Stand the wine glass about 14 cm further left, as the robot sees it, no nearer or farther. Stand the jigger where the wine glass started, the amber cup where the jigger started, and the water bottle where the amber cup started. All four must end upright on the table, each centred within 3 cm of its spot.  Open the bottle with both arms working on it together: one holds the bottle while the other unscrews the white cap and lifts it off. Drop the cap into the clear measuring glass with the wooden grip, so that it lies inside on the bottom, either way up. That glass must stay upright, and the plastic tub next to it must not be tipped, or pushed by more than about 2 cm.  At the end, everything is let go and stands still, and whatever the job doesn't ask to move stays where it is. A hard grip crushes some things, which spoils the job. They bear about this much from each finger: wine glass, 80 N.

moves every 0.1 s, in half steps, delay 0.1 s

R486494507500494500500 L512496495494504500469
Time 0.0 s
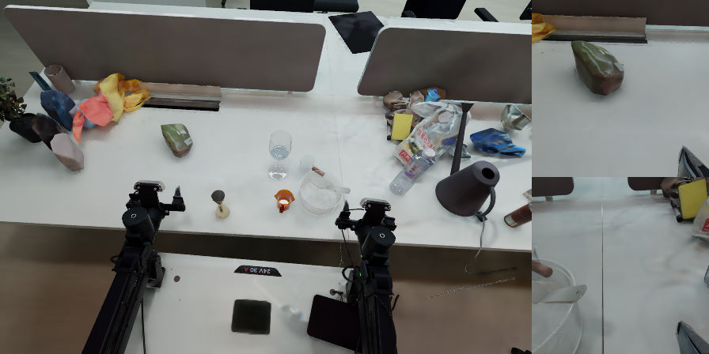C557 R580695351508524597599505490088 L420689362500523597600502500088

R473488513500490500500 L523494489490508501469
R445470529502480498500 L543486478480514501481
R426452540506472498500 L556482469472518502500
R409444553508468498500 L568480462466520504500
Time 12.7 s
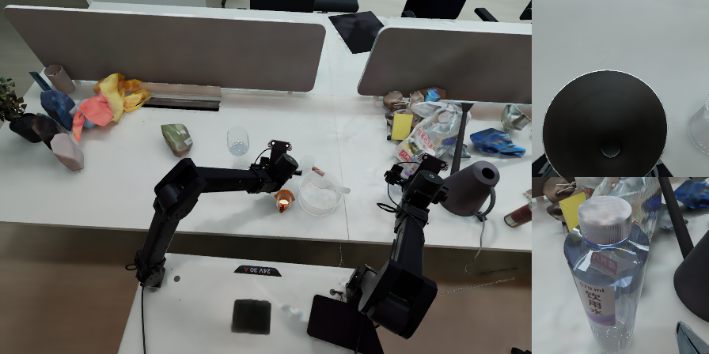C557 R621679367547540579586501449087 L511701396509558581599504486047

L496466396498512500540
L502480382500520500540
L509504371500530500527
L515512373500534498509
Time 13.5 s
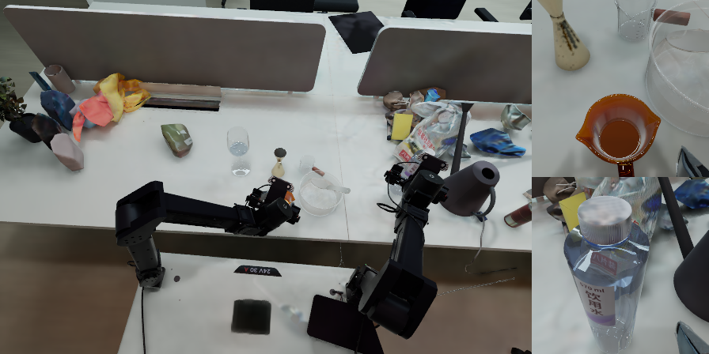C557 R621679367547540579586501449087 L512699357530560574591505459087

L499522478494504500500
L499510490
L502506496
L502508496
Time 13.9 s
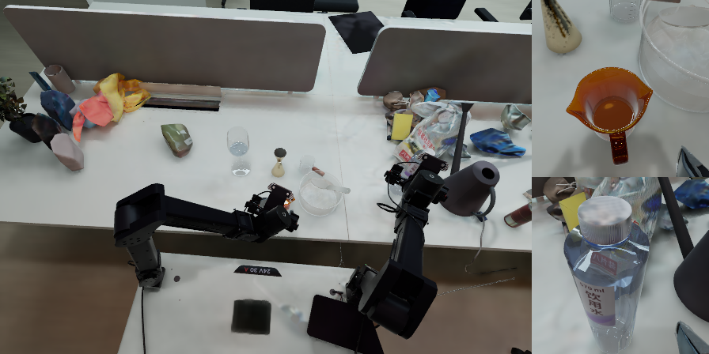C557 R621679367547540579586501449087 L512701354531561573591505458087

L502508496
L502508496
L500508496
L500506498
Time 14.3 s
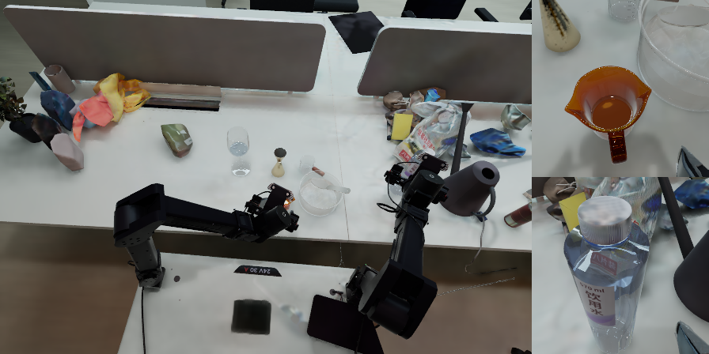C557 R621679367547540579586501449087 L512702354531561572590504457087

L500504498
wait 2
R506504508 L504510508
R513508517 L509516518
R526520535 L518532535
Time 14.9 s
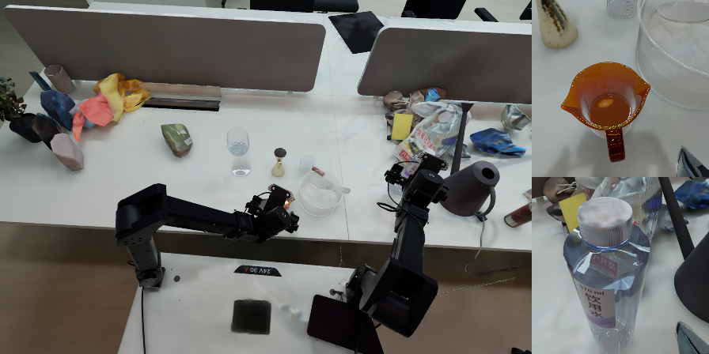C557 R622680368546540579586501449087 L512703354531562572590504457087

R535526550 L525542547
R535524550 L524542545
R528516543 L522534539
R520510531 L520520529
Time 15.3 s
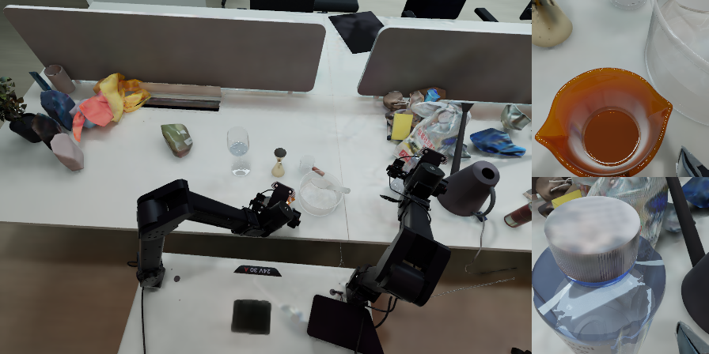C557 R628685377546541579586501449087 L515712362530563572591504458087

R515510521 L515514521
R509506512502500500460 L511504511500500500460
R502502504500500500460 L506498506500500500460
R502500500500500500466 L502496504500500500461
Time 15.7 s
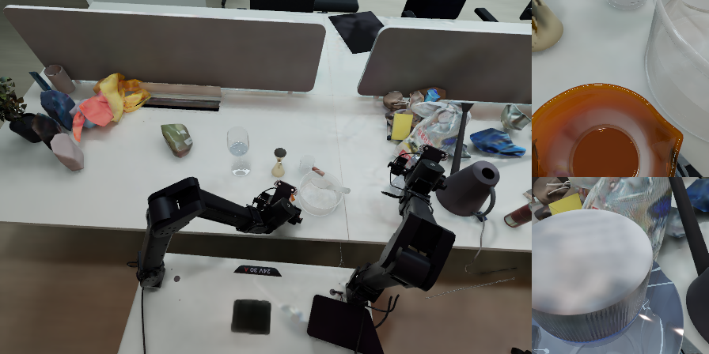C557 R630686381547540579586501449058 L518715365531562572591503458056

R500500500500500500481 L500500502500500500480
R500500500500500500483 L500498502502500500485
R500500500500500500484 L500498502502500500485
R500500500500500500484 L498498502502500500485
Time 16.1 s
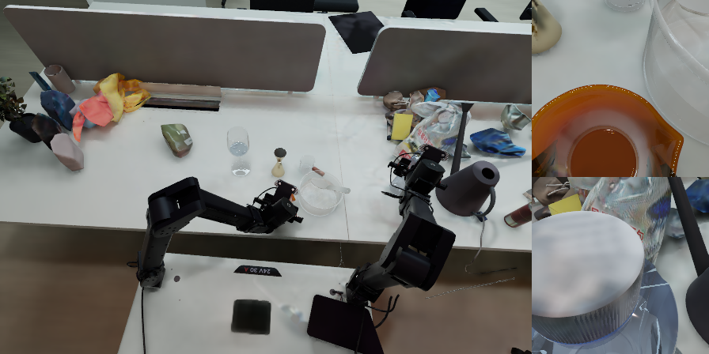C557 R630686381546540579586501449055 L518715365531562572591503458051

R500490500 L498490502
R500480500 L500484502
R500462500 L498470500
R500444500 L500456502
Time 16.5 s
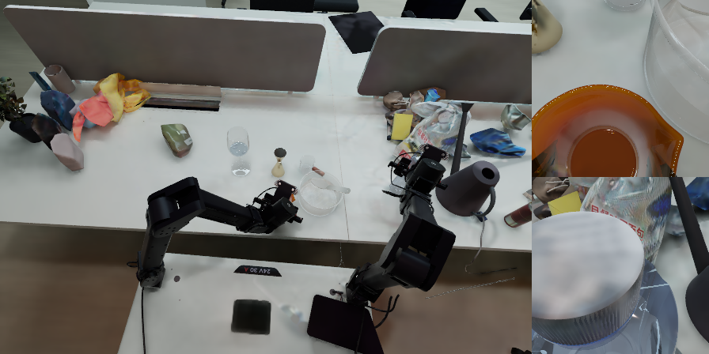C557 R630686380546544578586501449055 L517714365531563571591504458051

R502436504506500496490 L502456504
R506430508512500493490 L502464502
R509440510514500491490 L500480500
R507452510514500491490 L500486502
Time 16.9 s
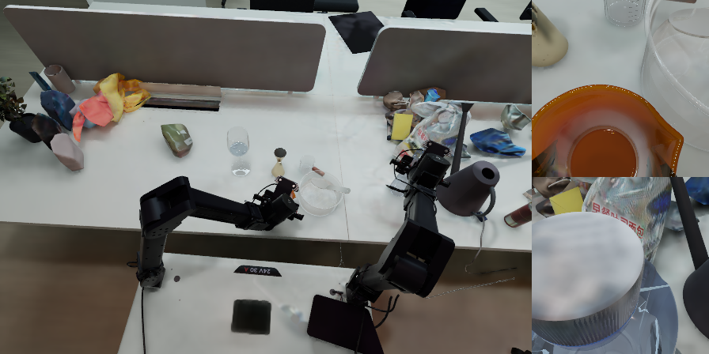C557 R629682379545546577586502449055 L518709365531563572591503458051

R507458510512500491490 L502488502
R507458510512500491490 L502488502
R507458510514500491490 L502488502
R509456512514500491490 L502488502
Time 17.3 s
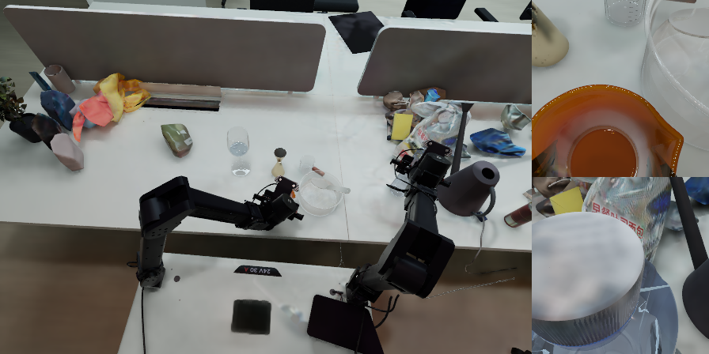C557 R629682379544547577586501449055 L518709365531563571591503458051

R509460510512500493490 L502490502
R506472506510500495490 L500494502
R502488502 L500496500
hold
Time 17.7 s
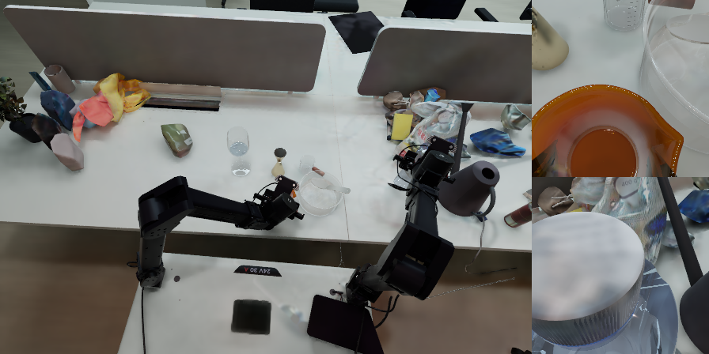C557 R630677381546541579586501449055 L518708365531562572591503458051

hold
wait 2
R486494497500494498490 L482500499
R472484496502488498490 L464500496500496500490
R443464491506476498490 L432502494498492500490
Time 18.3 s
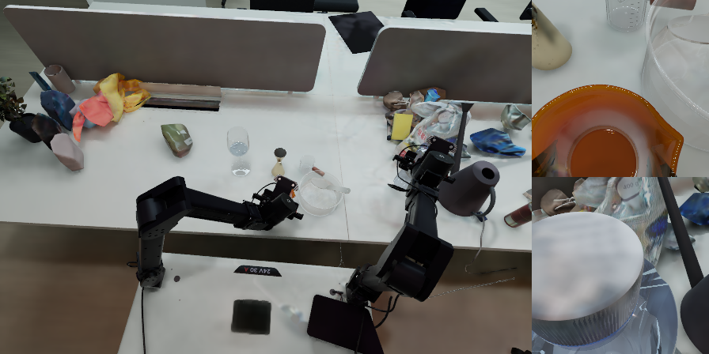C557 R629675380544539581587501451055 L515707365531562572591504458051

R421456488508464498490 L409504491500490500490
R403450487510456497490 L391504490500488498490
R397448486510454497490 L387504488500488498490
R393452484510452497490 L387504490500486498490
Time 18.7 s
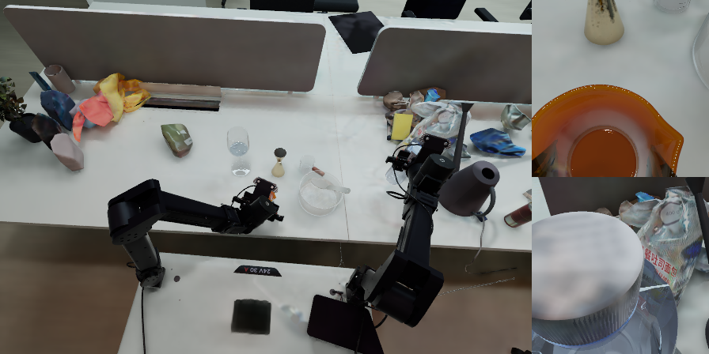C557 R615665379528532591595502470055 L498707362526562574593505463051

R391454482510452499490 L387506488500486498490
R387466480508452502490 L385510488500486498490
R385474476506452502490 L385514486500488498490
R382484474504454502490 L407520489500490498490
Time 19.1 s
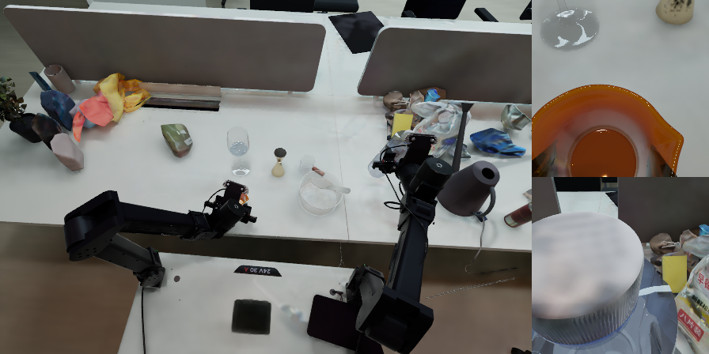C557 R593654376497522598600501503055 L472708360519561577596504473051

R382492472502454502490 L431526490498494500490
R380502470500456504490 L468532492
R382508468500458504490 L490534495
R382514468500460504490 L502530498
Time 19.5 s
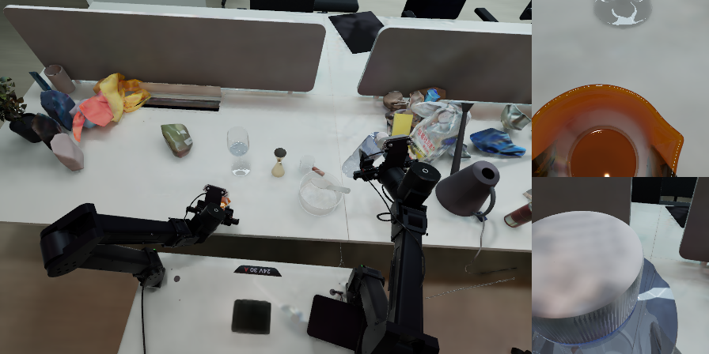C557 R570651371470518594595500530055 L463712358516562577597504477051

R386518468498462502490 L504524498
R390522468498464502490 L504514498
R394522470498468502490 L502510498
R394528472498470500490 L502508498498502498533
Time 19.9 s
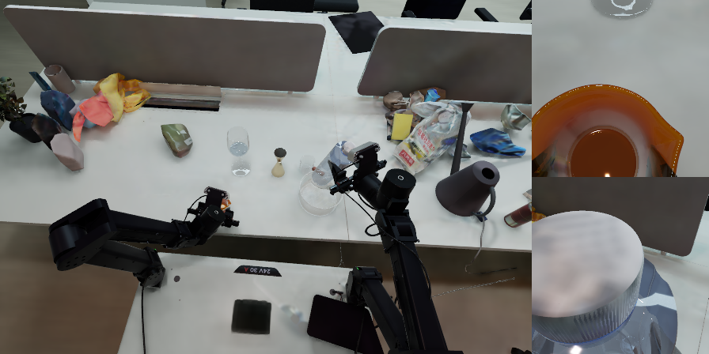C557 R550654366449517584586501551055 L463714359516561577597504476051

R394526474498470500490 L502508496498502498534
R397532478498470498490 L500510494496502500525
R397538484496472498490 L498512494496502502507
R418548494492480492490 L500510494
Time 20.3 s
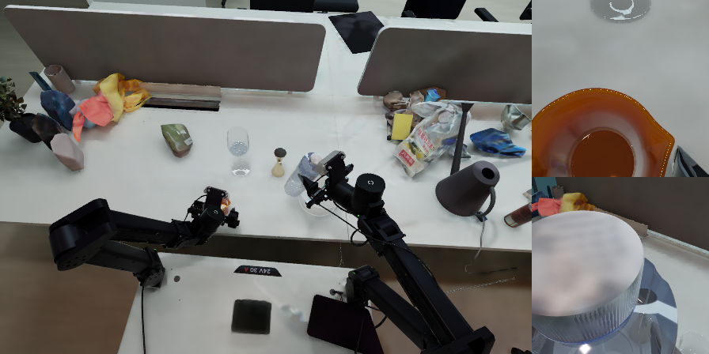C557 R528660360432519571572501569055 L463714359517561578597503476082

R438552503491486490490 L498508496
R473560521489498487490 L495496488
R494568530485506483490 L495486478
R504576532485508483490 L488470463
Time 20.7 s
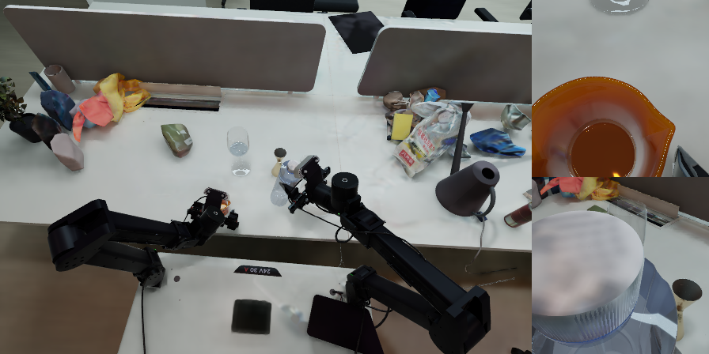C557 R518671361429529564567502574055 L463714357518562577597503475083

R507580528485508483490 L479462451
R505562516491504490490 L481454453502498502505
R500546506 L486450461504502502505
R496528502 L505442482508508502500
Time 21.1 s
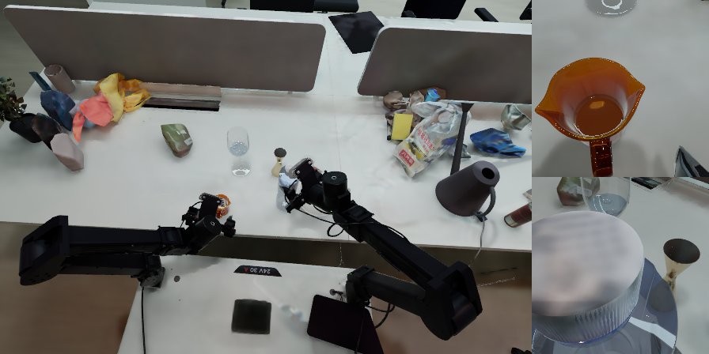C557 R521684365435541564571502571055 L462706349521561577596502472086

R496518502 L522438499512514499500
R496510502 L559442513518524495500
R496510498 L589450515520536495500
R498510496498498498533 L623460513521544489500
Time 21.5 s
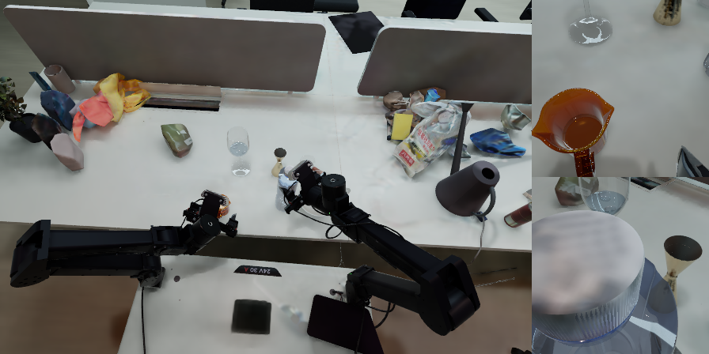C557 R520686366435539565571501570055 L471696348533554577591503459087

R498510496498498498533 L637466513523546485500
R500518494494498496524 L639474511521544483500
R503540488485498491505 L633472509519542481500
R503538488486498493500 L602472507515532483500
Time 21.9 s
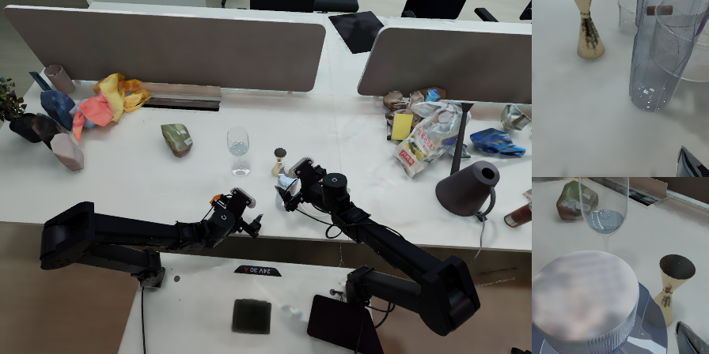C557 R519684367434536566571500571087 L495695351557544570577503436087

R504526492490500495500 L574476504511524485500
R502516494494500496500 L540482504508512492500
R502510496 L518486501504504494500
R502506498 L506488502
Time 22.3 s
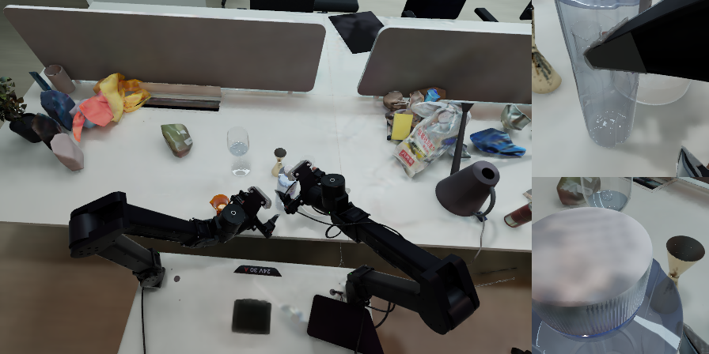C557 R520686365434539564570501571087 L504693351566538565570502429087

L504490502
L504490502
L504492502
L504492502
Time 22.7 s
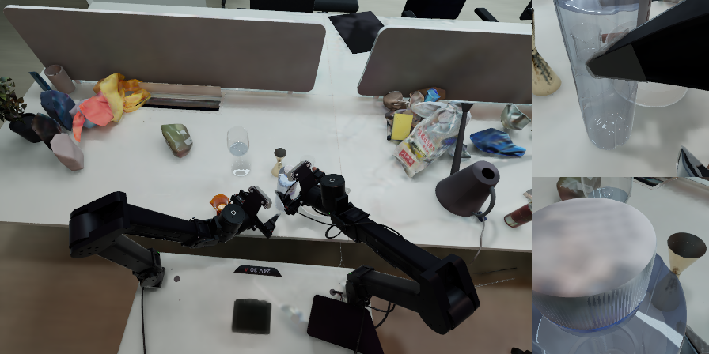C557 R520687365434540564570501571087 L504693351566537565570502429087

L502496502
hold
hold
hold
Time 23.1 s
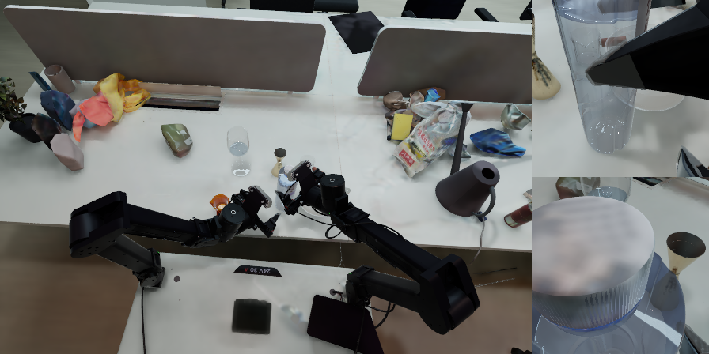C557 R520687365435540564570501571087 L505692351566536565570501429087

R502482498
R504464496
R506438494500504500500
R510428491498510498500
R508438492492526494474 L504504508502500498500
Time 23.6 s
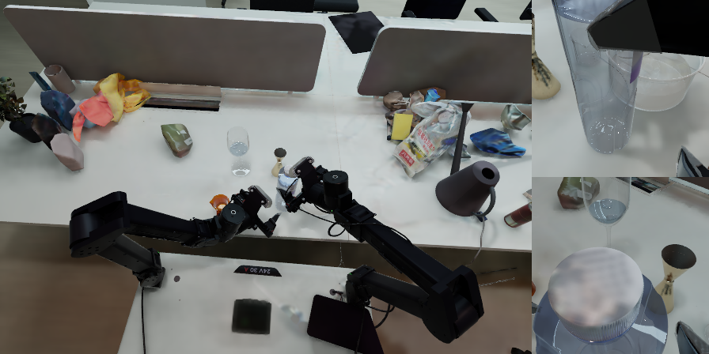C557 R521677364436540566572500570087 L505692351566536565570501429087

R508454494487538491474 L511508515504500496500
R508468498483550489486 L530516534510502491500
R508472502481556491500 L549522549513502487500
R508482502480560493500 L555516551513502485500
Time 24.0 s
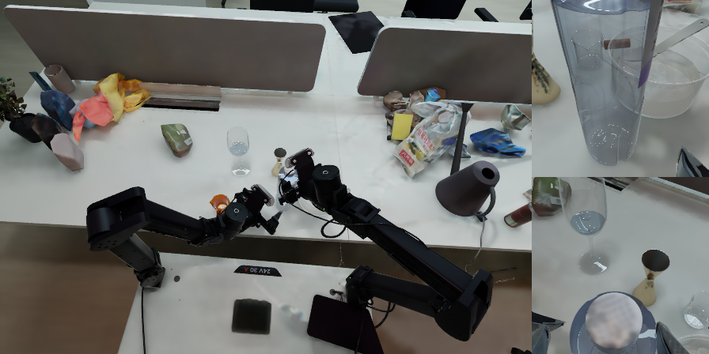C557 R521668362457549576587500549062 L509697358567532567571502429087

R510484499480560493500 L555506545513504485500
R510486497482562495500 L542498532509504487500
R510488495482562497500 L529500520508504492500
R508492494484562499500 L515498509504502496460
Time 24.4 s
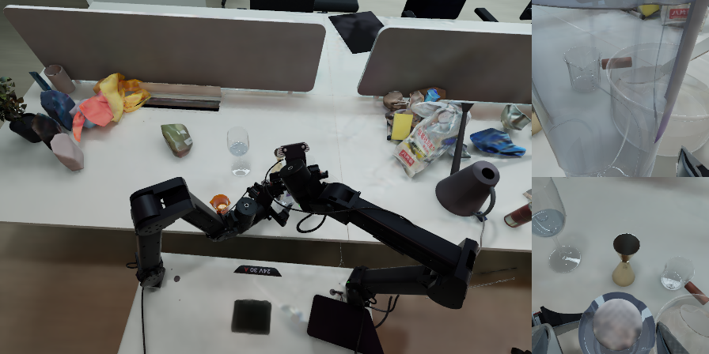C557 R520665361484559579598501520062 L517699364569524569571501429087

R510494491486562499500 L506498502502502498460
R510496491488560501500 L502498500500502500465
R509498489488558501500 L502498500500502500481
R510496491492546500500 L502498500500502500483
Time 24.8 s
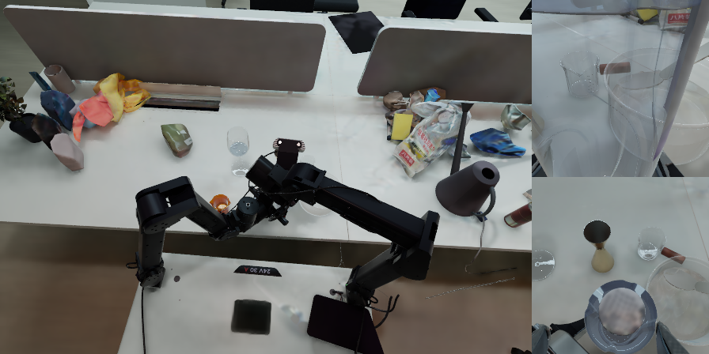C557 R518664358514568572598501480062 L518699365569522569570501429056

R512496493496534500500 L502498500500502500484
R514494497500520498500 L502498500500500500484
R510494499502508498500 L502498500500500500485
R508496500
